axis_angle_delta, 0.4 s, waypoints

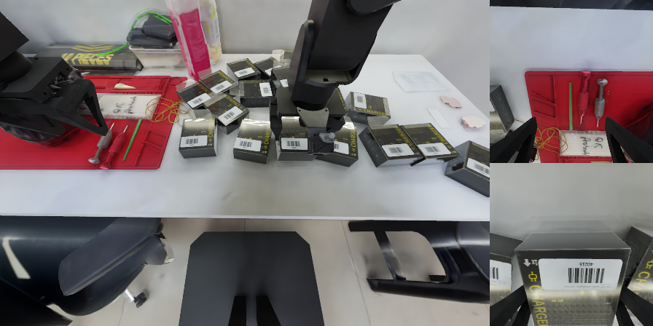R 432 -83 39, -1 -2 -100, 4 100 -2, 74. L 391 291 111, 1 1 -100, 0 100 1, 69. Base. Camera 220 24 299, 49 0 -87, 0 -100 0

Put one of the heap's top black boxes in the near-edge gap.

right position: 0.0 0.0 -0.9; rotation: 0.44 -0.90 0.01 0.2; gripper: 6.9
left position: 0.0 0.0 0.0; rotation: 0.16 0.88 0.44 0.1; gripper: 7.0
base: 0.0 0.0 0.0
